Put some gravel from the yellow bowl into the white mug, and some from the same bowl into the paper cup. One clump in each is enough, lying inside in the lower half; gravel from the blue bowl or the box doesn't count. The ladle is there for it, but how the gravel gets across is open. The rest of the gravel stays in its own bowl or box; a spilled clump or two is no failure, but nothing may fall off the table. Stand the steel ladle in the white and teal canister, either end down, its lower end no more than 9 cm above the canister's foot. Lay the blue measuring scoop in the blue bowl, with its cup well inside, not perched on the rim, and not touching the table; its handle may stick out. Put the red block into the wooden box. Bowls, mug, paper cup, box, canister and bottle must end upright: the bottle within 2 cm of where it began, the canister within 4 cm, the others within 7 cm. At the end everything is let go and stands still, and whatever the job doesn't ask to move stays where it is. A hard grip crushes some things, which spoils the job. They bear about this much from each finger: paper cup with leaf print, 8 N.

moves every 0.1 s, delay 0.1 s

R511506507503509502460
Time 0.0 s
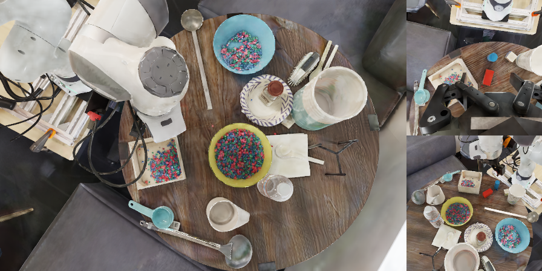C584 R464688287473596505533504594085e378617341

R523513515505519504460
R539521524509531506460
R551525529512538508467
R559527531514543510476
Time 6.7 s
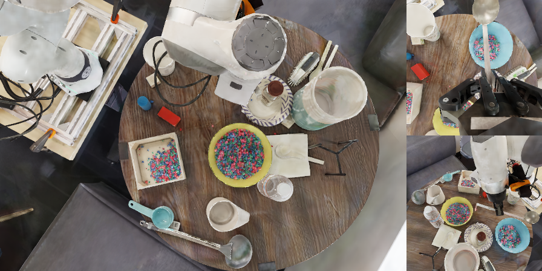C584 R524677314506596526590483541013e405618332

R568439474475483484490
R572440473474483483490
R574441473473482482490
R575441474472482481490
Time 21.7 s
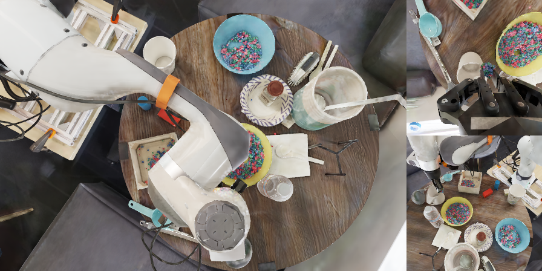C584 R512697229506600501563496577019e420627312

R505494476499506505490
R507485489498504502490
R505480495498504501490
R503479497498504500490
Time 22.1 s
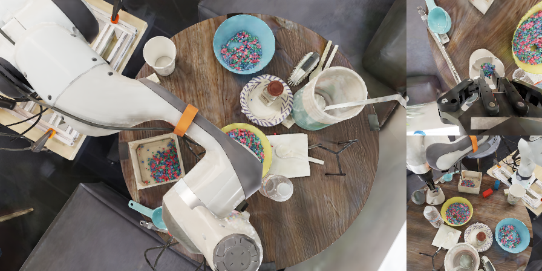C584 R512702221500600503565498576019e428633306

R502482497498504500490
R501486497498503500490
R501493498
R500498499
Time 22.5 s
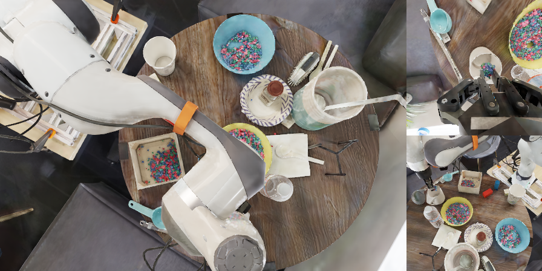C584 R513697221500600501567499574019e428633306

hold
R499502499
R499502499
hold
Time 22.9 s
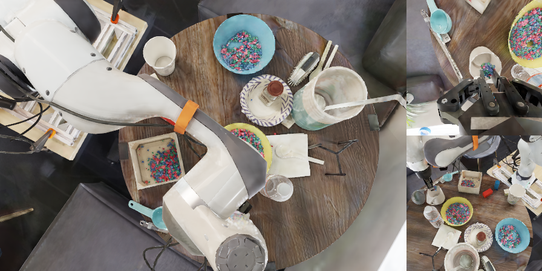C584 R513697221500600501568499573019e428634306

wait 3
R499510500
R499520501
R499531501
R499538501
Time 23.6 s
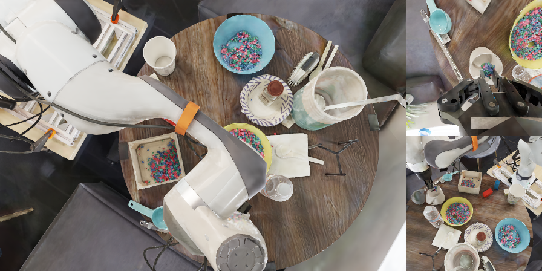C584 R513699221499600501568499573019e429634306

R498539501
R498537502
R498525502
R498514503
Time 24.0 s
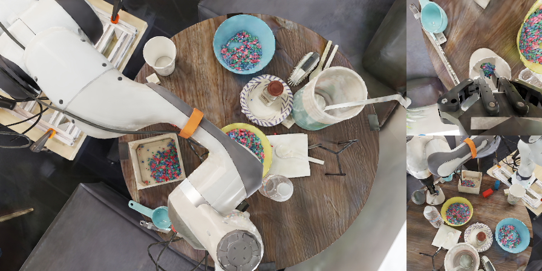C584 R513710220499600501569500573019e429634305

R499505503
R499501502
R499500502
R499501502
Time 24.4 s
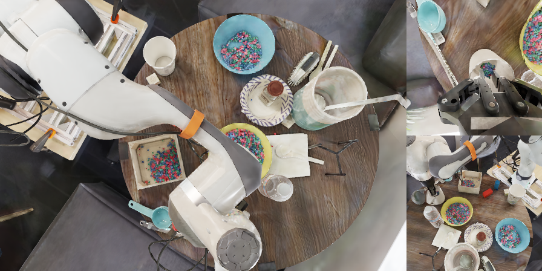C584 R513712220499600502569500573019e429634305

R498501503
R498500504
R498499504
R498498503
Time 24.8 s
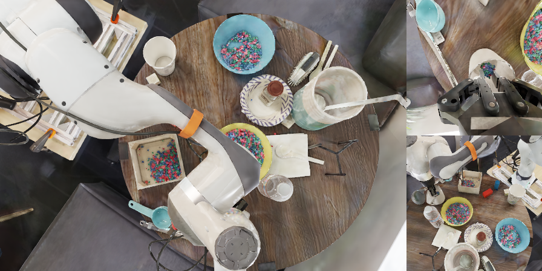C584 R513713220500600501568500573019e429634306

R499498502
hold
hold
R501501499
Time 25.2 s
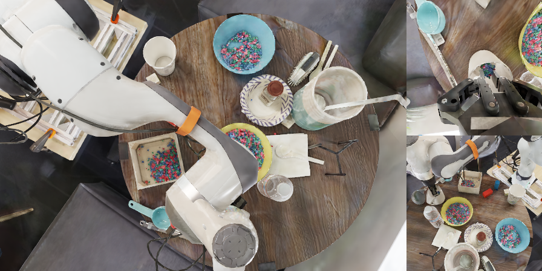C584 R512712221500600501568500573019e428633307

R501501498
R501501498
R501501498
R501501498500500500514
R501501498500500500514
R501487498500500500514
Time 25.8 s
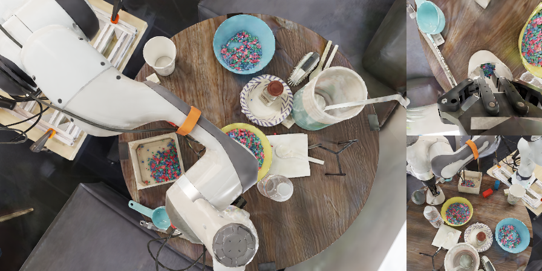C584 R512712221500600501568500573022e428633307

R501474498500500500507
R501453509501504499500
R499437521503508498500
R502449546505517494500
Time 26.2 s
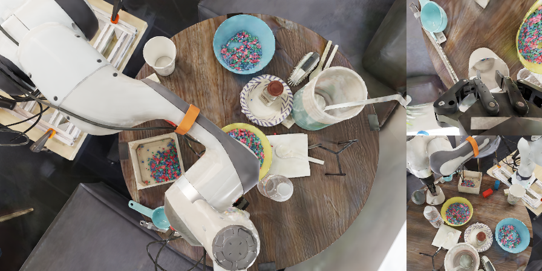C584 R513705221501600500569499573033e427632308

R506467568507526490500
R520497580510532487500
R531520582511536485500
R539535574511538484500
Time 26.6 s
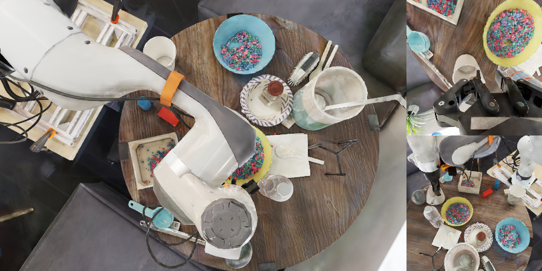C584 R518695236512599503583489555033e420626314

R543542565511539484500
R537538551510534486500
R531530540509528488500
R516516525507519492500
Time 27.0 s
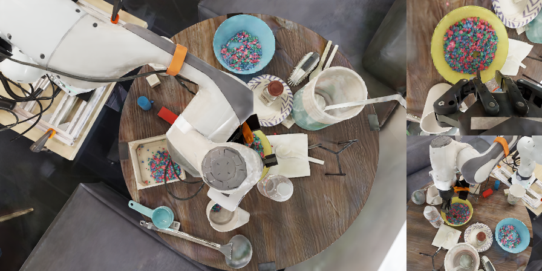C584 R533707254528596503593472523033e417623320

R505505514505512496500
R499497506504507498500
R498494504504505498500
R498495504503504498500
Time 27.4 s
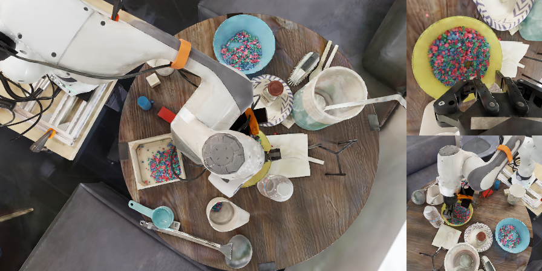C584 R536711258532595503594468513033e418623321

R498497504503504499500
R497498503502503499500
R498499502
hold
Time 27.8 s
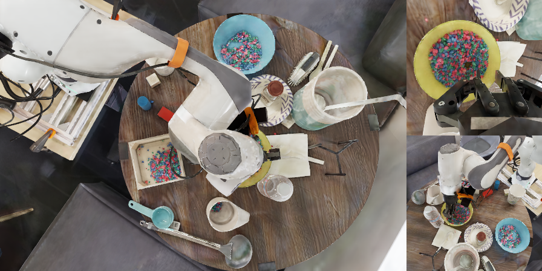C584 R536709259534594504594466509033e416623321

hold
hold
R502501501
hold
